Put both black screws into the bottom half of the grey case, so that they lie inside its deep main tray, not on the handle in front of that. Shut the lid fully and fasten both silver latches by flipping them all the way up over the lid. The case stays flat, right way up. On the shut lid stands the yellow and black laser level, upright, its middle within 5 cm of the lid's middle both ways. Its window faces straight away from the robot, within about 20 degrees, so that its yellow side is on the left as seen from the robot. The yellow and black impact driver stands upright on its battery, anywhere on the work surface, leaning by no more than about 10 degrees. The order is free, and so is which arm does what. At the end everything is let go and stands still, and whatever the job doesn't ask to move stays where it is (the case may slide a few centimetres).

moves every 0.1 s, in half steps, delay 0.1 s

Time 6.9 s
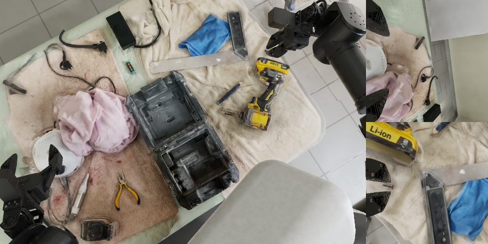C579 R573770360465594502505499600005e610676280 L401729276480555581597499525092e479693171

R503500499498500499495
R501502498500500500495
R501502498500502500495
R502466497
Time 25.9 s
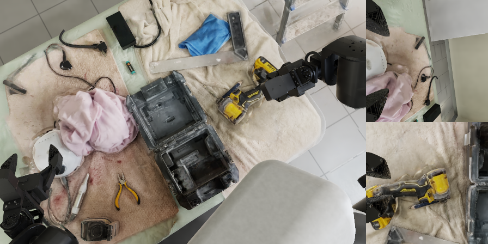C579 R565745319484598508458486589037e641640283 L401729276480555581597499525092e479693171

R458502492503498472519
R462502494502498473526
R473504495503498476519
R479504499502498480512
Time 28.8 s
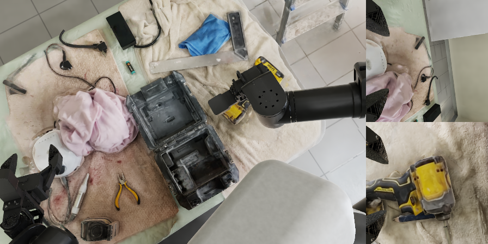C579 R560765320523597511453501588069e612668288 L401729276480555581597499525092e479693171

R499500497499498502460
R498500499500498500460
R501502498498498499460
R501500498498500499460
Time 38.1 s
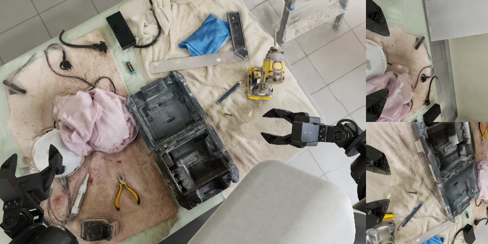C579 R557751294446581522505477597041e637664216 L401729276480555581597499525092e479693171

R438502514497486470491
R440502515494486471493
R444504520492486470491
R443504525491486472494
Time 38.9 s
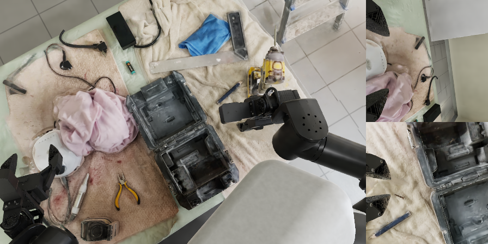C579 R542755299479598504483493598025e621682252 L401729276480555581597499525092e479693171

R488504523497496489500
R493504519496498491500
R494504518498498492500
R496504514498500492500
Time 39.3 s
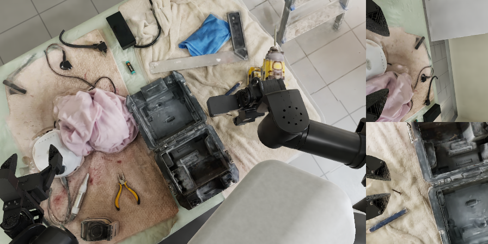C579 R540757303486599500479497598022e615683260 L401729276480555581597499525092e479693171

R495504513497500493500
R495502513497500493500
R496502511499500495500
R498500508
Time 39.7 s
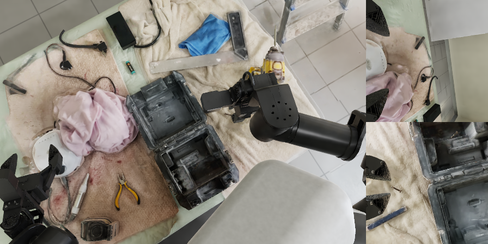C579 R539758304491600498477500597022e612683264 L401729276480555581597499525092e479693171

hold
hold
hold
hold
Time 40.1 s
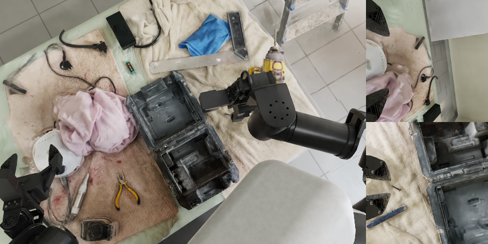C579 R539757305491600498478500597022e611683264 L401729276480555581597499525092e479693171

hold
hold
hold
R501520503
R501538503
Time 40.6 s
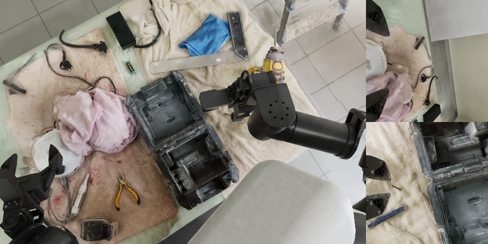C579 R539760306491600499479499598022e610684264 L401729276480555581597499525092e479693171

R501532498
R499526497
R497524501
R499524497
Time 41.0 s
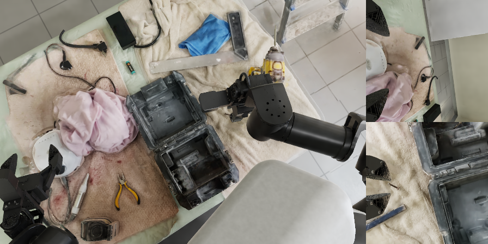C579 R539765306491600498479500598022e609685263 L401729276480555581597499525092e479693171

R498520499
R497516498
R497514498
R498514499
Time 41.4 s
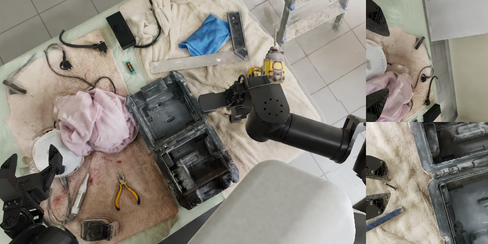C579 R539768306491600498479500598022e608685262 L401729276480555581597499525092e479693171

R499514497
R499512497
R497508498
R498504499
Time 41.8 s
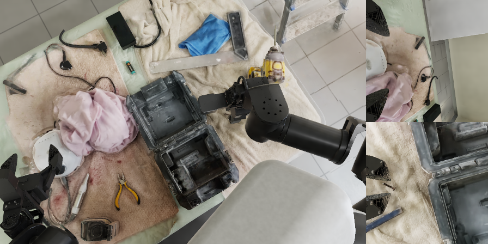C579 R539770306491600499479500598022e608686261 L401729276480555581597499525092e479693171

R499504497
R499504497
R499504497
R499504497
R499504497
R499504497
R499504497
R499504497
R499504497
R499504497
R499504497
R499504497
R499504497498498499478
R499504497498498499478
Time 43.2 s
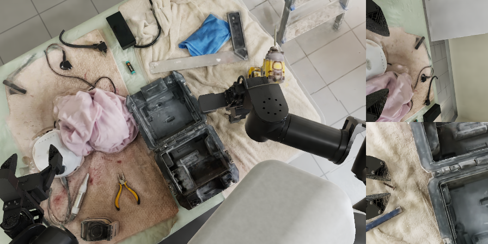C579 R539770306491600499479499598015e608686261 L401729276480555581597499525092e479693171

R500504493497498501486
R498504492497498501495
R500504493498498499495
R500504493500498500495
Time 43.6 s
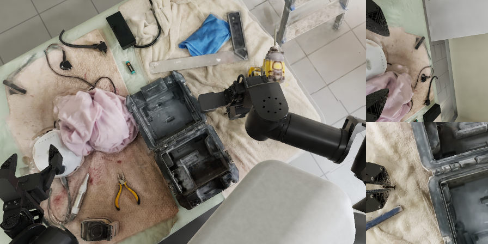C579 R539770307491600499478499598005e608685262 L401729276480555581597499525092e479693171

R500468493
R500434493
R497448505
R495480509
R499496502
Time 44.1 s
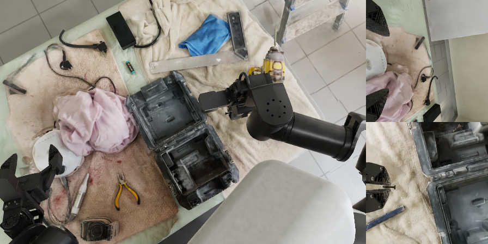C579 R539762305491600498477500597005e610684263 L401729276480555581597499525092e479693171

R500496504
R500496504
R500496504
R500496504
hold
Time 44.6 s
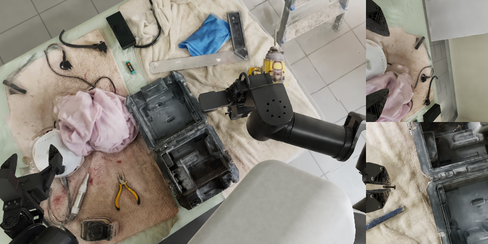C579 R539762305491600498477500597005e610684263 L401729276480555581597499525092e479693171

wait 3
R492470486500502504495
R483442469498502511495
R472458449499500513495
R472484437501500510495
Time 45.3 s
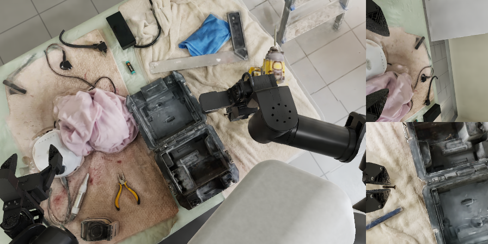C579 R536754301485599499479498598005e611684261 L401729276480555581597499525092e479693171

R468498425499500509495
R476500446498500508495
R480502448498500508495e503504476
R475504441499502509495e502506466
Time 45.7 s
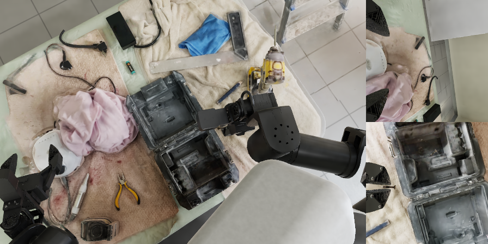C579 R531753290480598500480496598005e612686254 L401729276480555581597499525092e479693171

R466506424498500511495
R476504446499500506495
R478508447499500506495
R470512440499500509495
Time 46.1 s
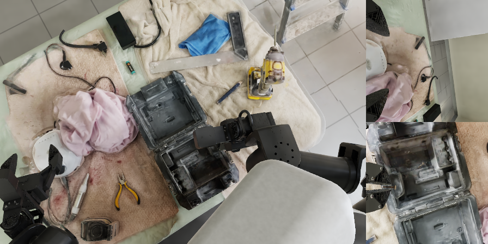C579 R525754280474597501481494598005e612687247 L401729276480555581597499525092e479693171

R467514427497500510495
R477508449498498508495
R479518464499498506495e495502457
R478528475499500506495e491502460
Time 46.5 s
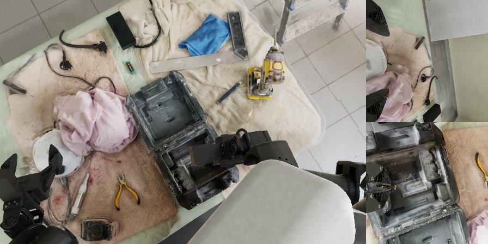C579 R519757269468595500482494598005e610688238 L401729276480555581597499525092e479693171

R483532474
R487526483498500503495
R488518486
R493518491
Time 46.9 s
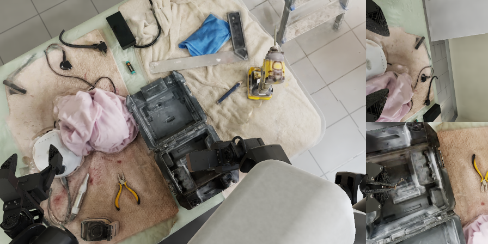C579 R517761267466594499483495598005e609688234 L401729276480555581597499525092e479693171

R492516493
R493514496
R493514496
R495514497e501500510
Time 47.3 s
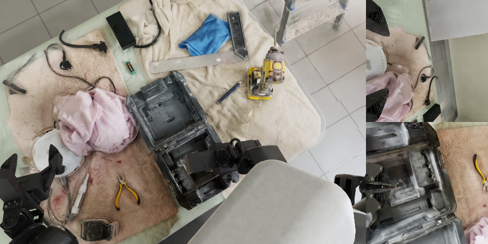C579 R516764266466594499483495598005e608689233 L401729276480555581597499525092e479693171

R494512499e502500513
R496510500
R498506499500500500514
R498502496500498500511
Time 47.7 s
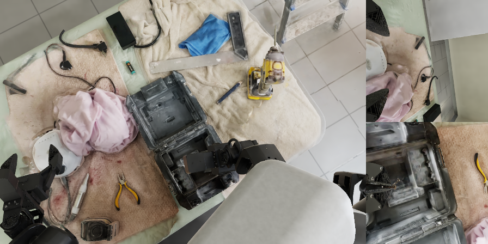C579 R515766266466594499483495598007e608689235 L401729276480555581597499525092e479693171

R498502496500498500508
hold
hold
hold
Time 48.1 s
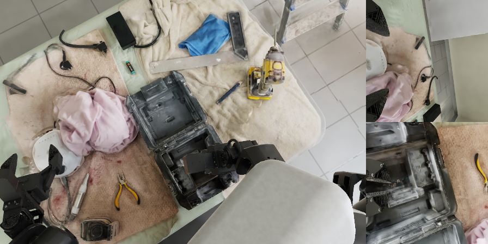C579 R515766266466594499482495598015e608689235 L401729276480555581597499525092e479693171

hold
hold
hold
hold
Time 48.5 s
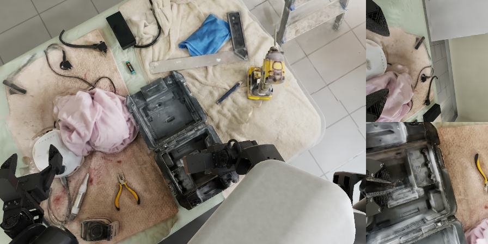C579 R515766266466594499482495598015e608689235 L401729276480555581597499525092e479693171

hold
R512468500
R523436500
R519428535502502501505
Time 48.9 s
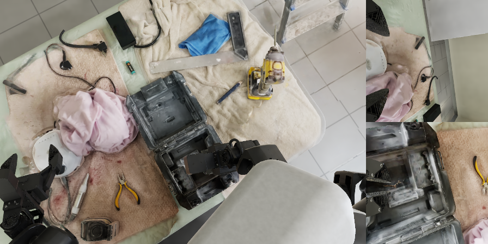C579 R517760266466594499481495598015e609688237 L401729276480555581597499525092e479693171

R508436561502502501505
R497460584505506503508
R488484583507508504506
R489498566505506503500
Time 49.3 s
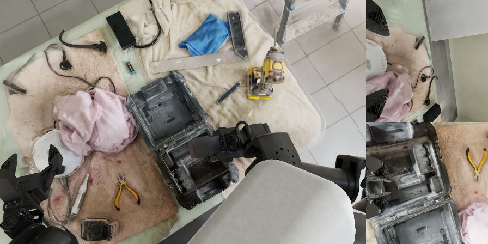C579 R517752278464593501484493598022e610688242 L401729276480555581597499525092e479693171

R489498549509516508500
R492498542512526514500
R493500531510530518500
R497500536510532518500
